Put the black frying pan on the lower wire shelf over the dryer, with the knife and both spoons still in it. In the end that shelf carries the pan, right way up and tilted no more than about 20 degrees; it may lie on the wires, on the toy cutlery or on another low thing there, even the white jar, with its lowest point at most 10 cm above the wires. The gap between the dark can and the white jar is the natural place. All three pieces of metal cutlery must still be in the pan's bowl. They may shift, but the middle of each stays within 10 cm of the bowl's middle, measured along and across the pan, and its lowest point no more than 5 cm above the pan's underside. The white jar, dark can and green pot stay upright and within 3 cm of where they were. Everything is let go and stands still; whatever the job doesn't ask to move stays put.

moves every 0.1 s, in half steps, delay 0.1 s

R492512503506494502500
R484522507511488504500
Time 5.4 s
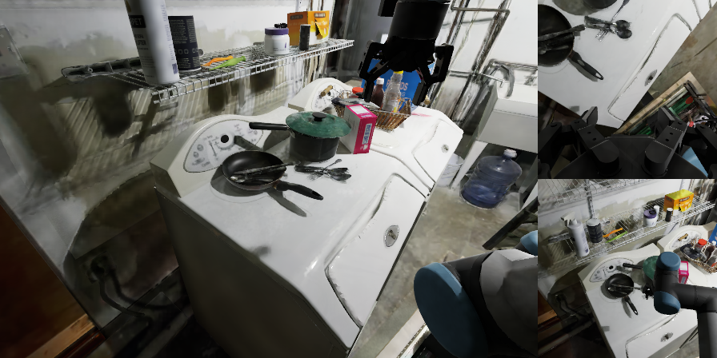C535 R561536372500600502599500490085

R469546514521478508495
R456568519530468512495
R444588523537458515491
R434602526545450517491
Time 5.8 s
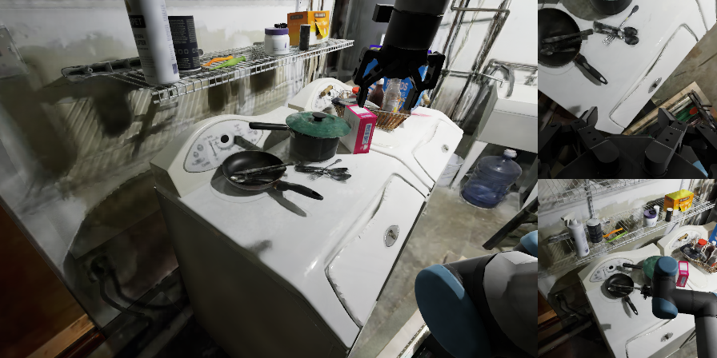C535 R558542374496599511600504500082

R427610527548446519491
R425614529550444520492
R423616528552444520491
R423618528552442520492
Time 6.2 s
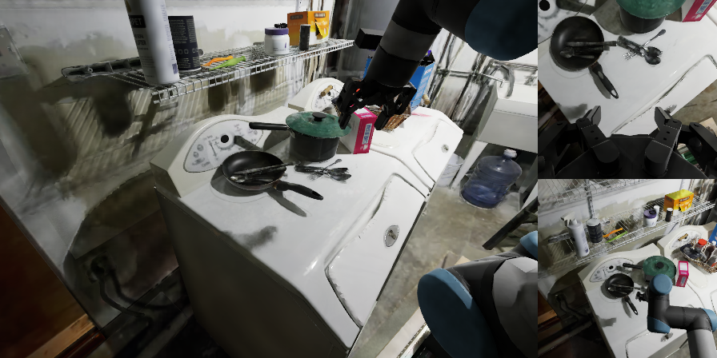C535 R549555379483594529597510524074

R423618528552442520491
R422618525552442520492
R422618525552442520491
R422618523552442520492
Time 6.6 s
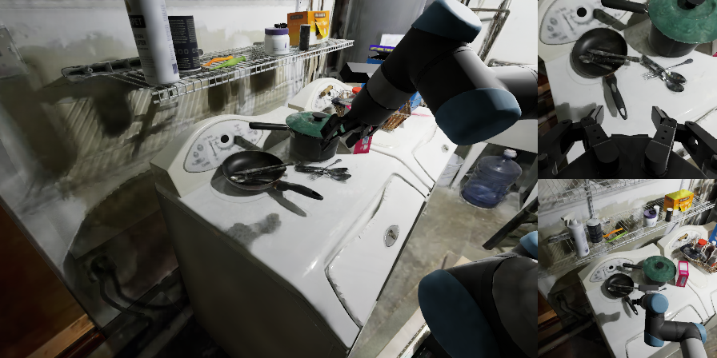C535 R539569383467584543587510548066

R427612521550446520491
R433606519547450516493
R446586511540458513495
R458570507531466510500
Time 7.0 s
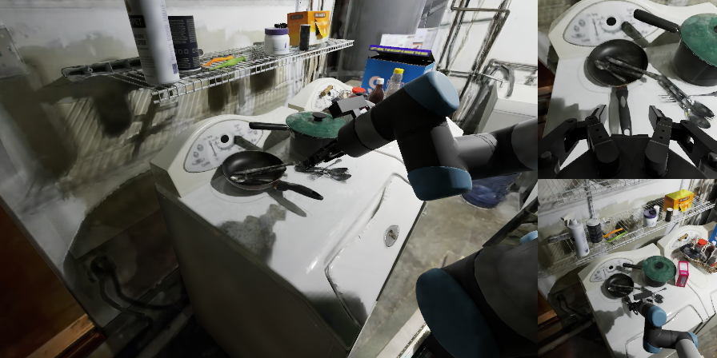C535 R530581387450571550573504568058

R473548502521478508500
R484530498511486504500
R493518497506492502500
R497512497
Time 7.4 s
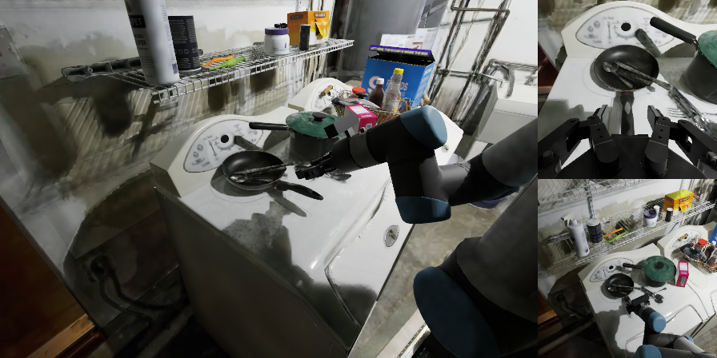C535 R527586388443564551567500574057

R500508496
R500506496
R501506496
R501504496
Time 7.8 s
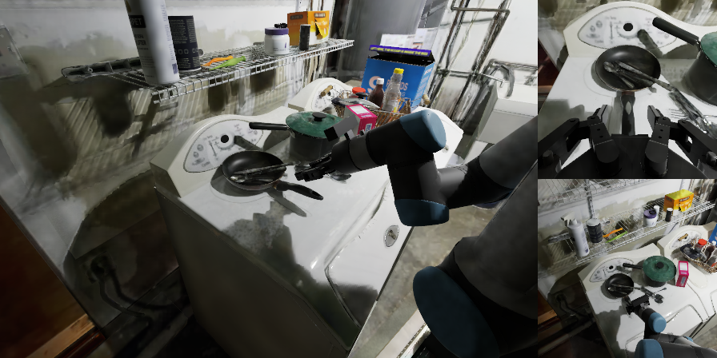C535 R527587388443564551566499575057

hold
hold
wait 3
R495510507502502505500
R493524512507502509500
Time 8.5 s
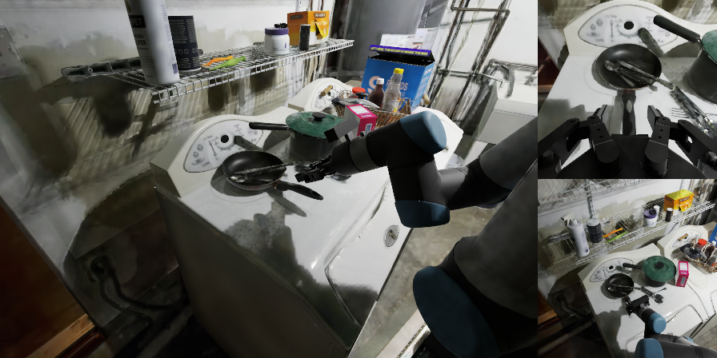C535 R527588387443564551566500575057

R486546520513502516500
R482564525517502522500
R476576529516502519495
R471584530513502516495
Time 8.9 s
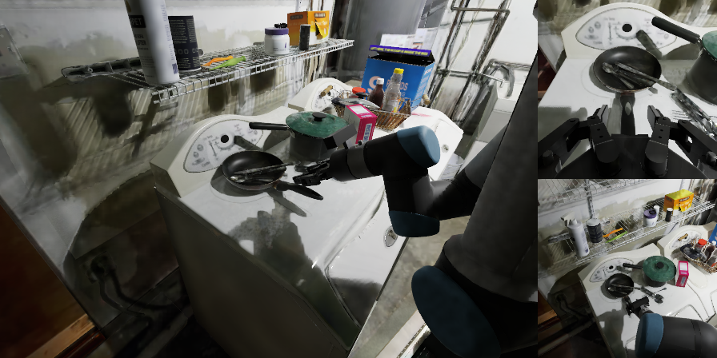C535 R525593390439558555567500575057

R469582529509502510490
R469580529506500507490
R472568523503500503489
R475556520501500503491
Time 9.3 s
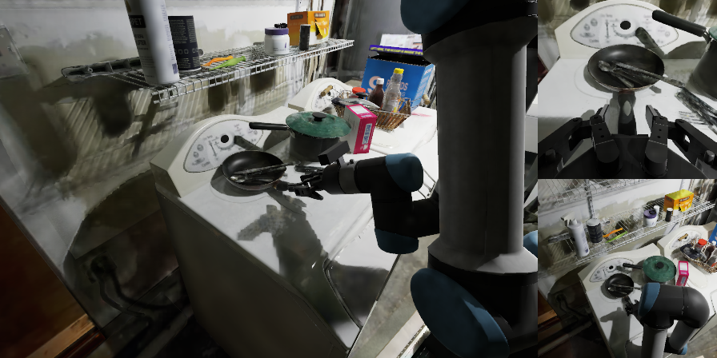C535 R522603394437553557567500574048

R482538514502500501460
R488524508502500501460
R493512506502500501460
R497506503500500500460
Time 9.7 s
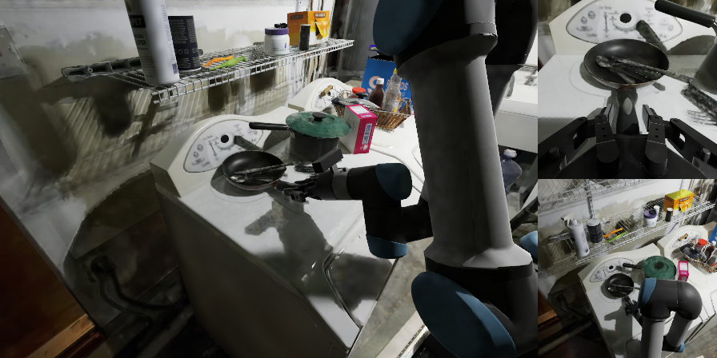C535 R520607395437553557567500574032

R497504501500500500468
R497502501500500500474
R497502501500500500474
R497502501500500500474
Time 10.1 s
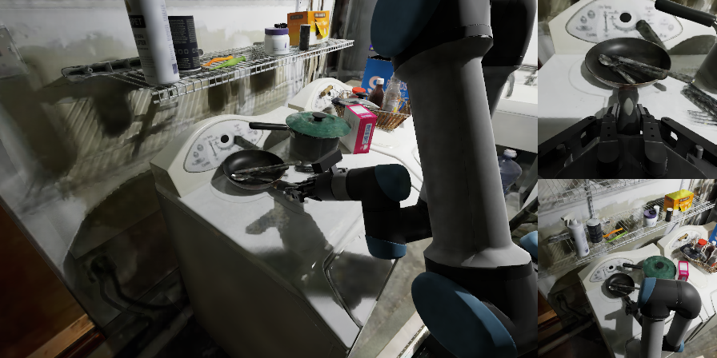C535 R520607395437553557567500574026

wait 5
R507486494
R511472489
R519442478502502501490
R527414470
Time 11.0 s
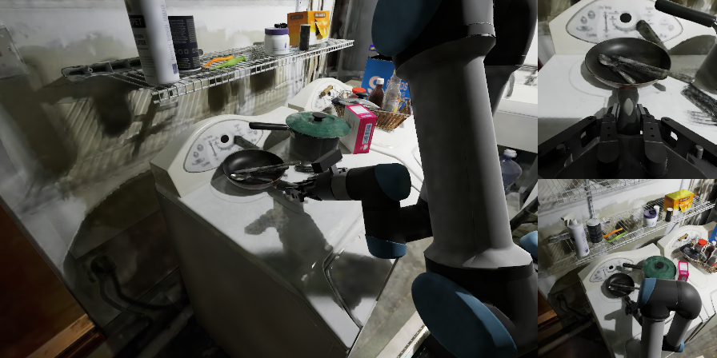C535 R520606395437553557567500574026

R530382460503506503490
R533360453503508503490
R526338456503514503490
R515320461504518501490
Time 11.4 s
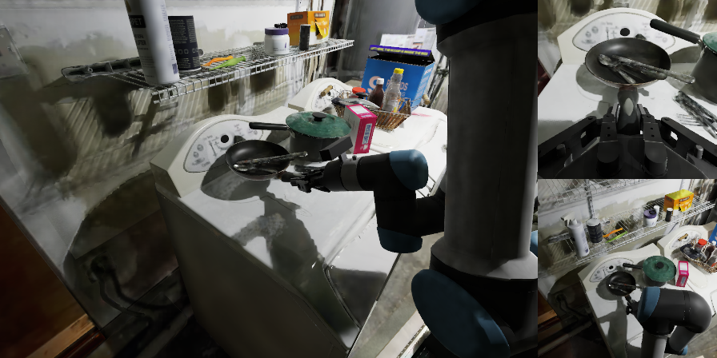C535 R523592390438552559569501572026

R506308472502522501490
R500298483502526501490
R498290495502528501490
R498284506502528501490
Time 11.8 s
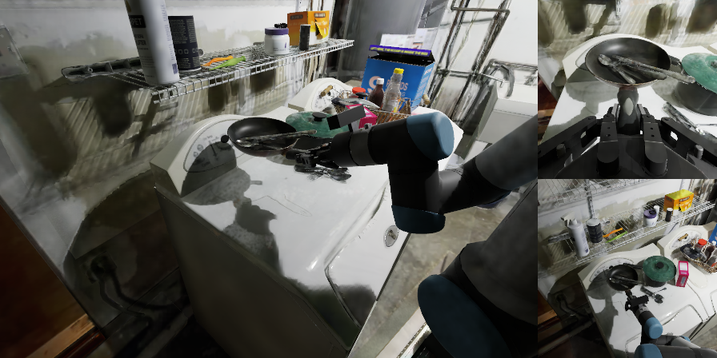C535 R524570388444552565576500565026

R499282513502528501490
R502280518502530501490
R503284520502528501490
R502288522502528501490
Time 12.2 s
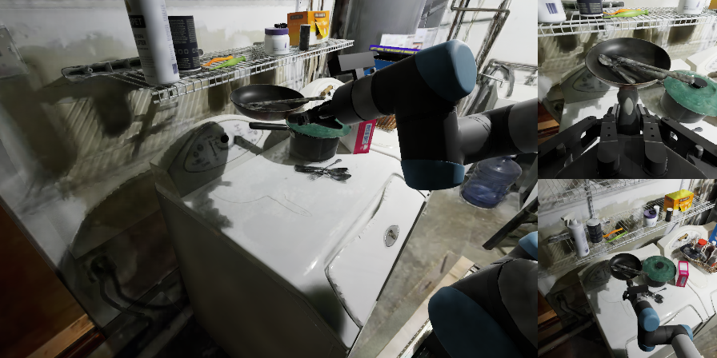C535 R524545390453552571583500555026

R503308520502526501490
R502326518502522501490
R503360514502518501490
R503388510502514501490
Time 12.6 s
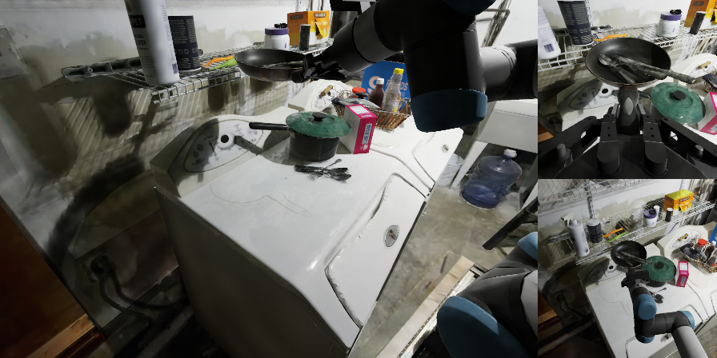C535 R524524393460553575589500547026

R502424505502510501490
R501450503502506501490
R502468501
R501480498
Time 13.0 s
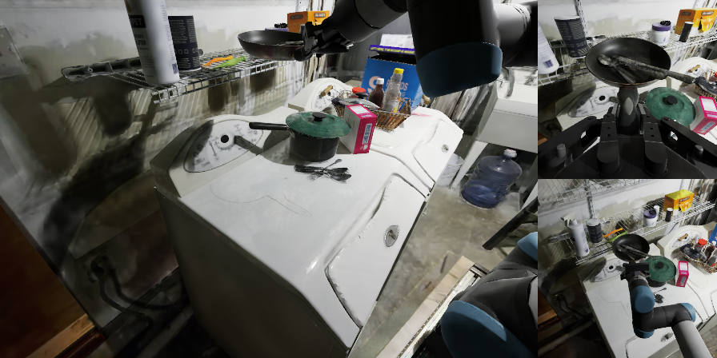C535 R524516394464553577590500543026

R501486498
R501488498
R501490498
R501492498
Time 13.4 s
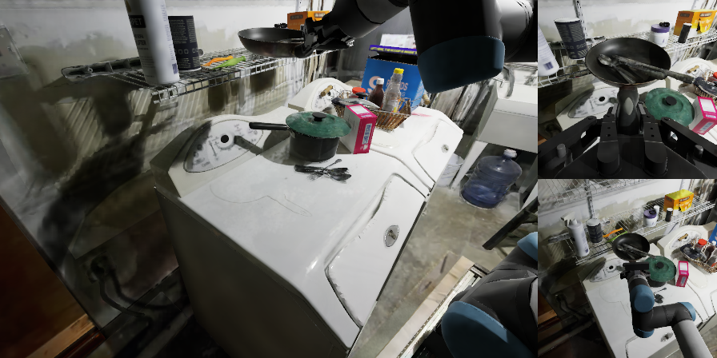C535 R524515394464553577590500543026

R500494500
hold
hold
hold
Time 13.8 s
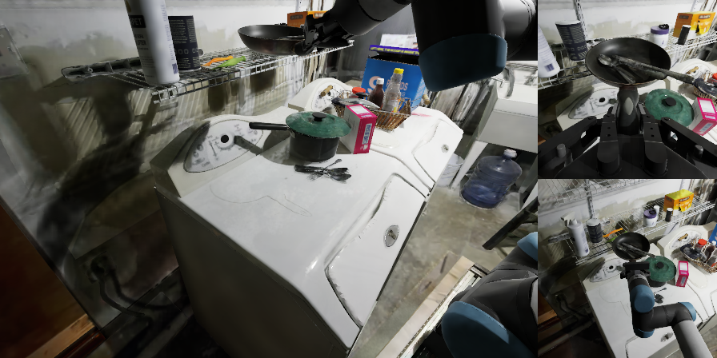C535 R524514394464552577590500543026

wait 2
R494504515
R487504529
R475506554
R463506578
R449508609
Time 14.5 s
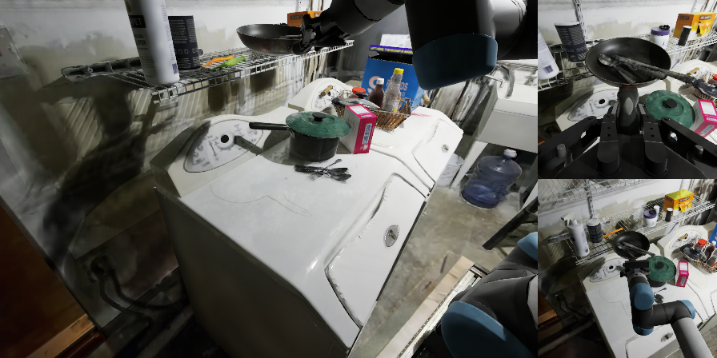C535 R522514398463552577590500543026

R438508632
R427510654
R420512666498498499490
R417514676
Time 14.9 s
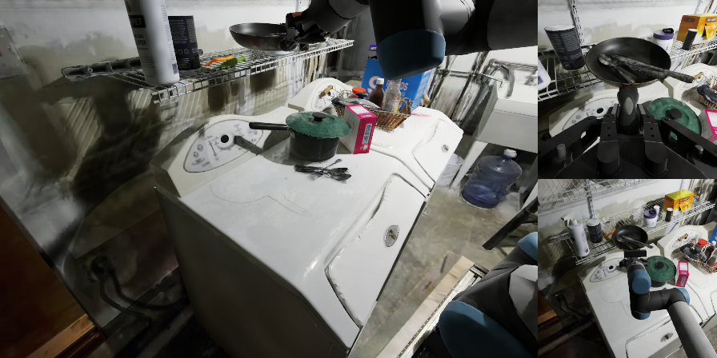C535 R514515414463552577590500543026

R415514679
R414514681
R414514683496500499490
R414516683
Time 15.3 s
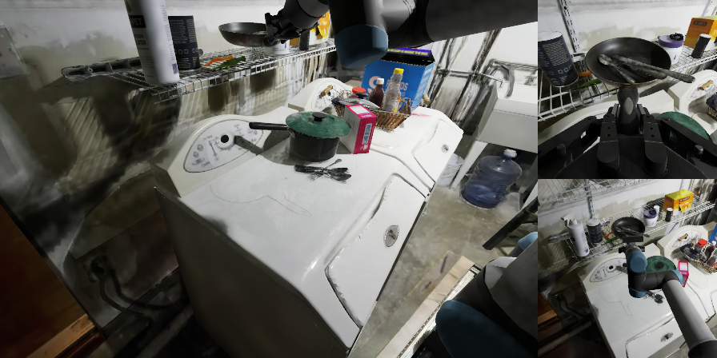C535 R504516435463552577590500544026

R414516683
R414518683
R414518683
R416518678496498499490
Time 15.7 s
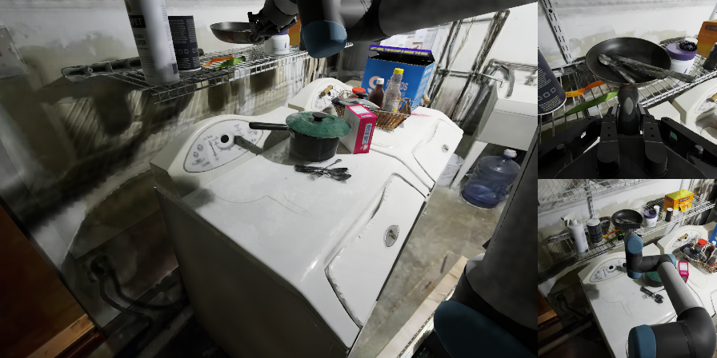C535 R493517457463553576590500543026

R420518673
R433532644
R446548616494500498490
R465562579494500498490
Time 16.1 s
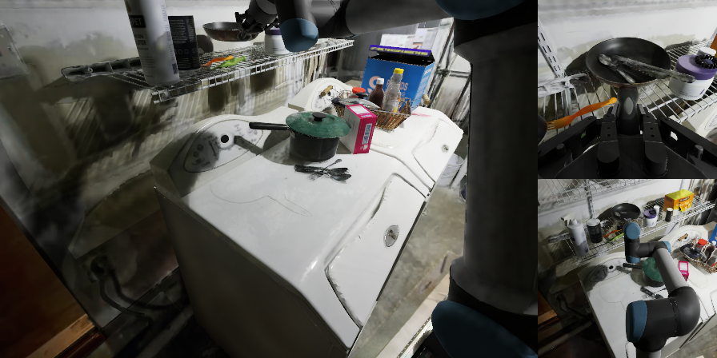C535 R484519476463554576590500544026

R479572548493500497490
R492568527494500498490
R497562514
R499552508
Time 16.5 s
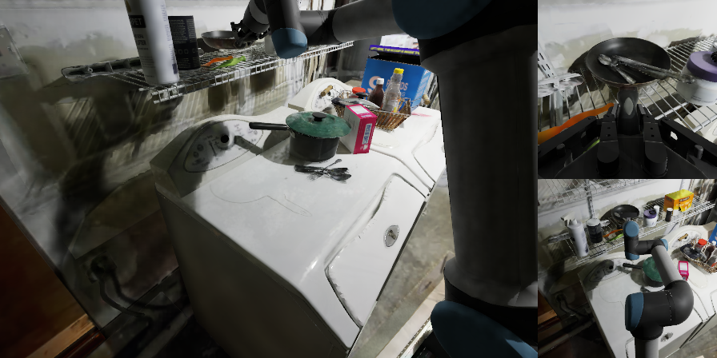C535 R481526482463555575590500544026

R500546504
R503536503
R504528501
R504522501
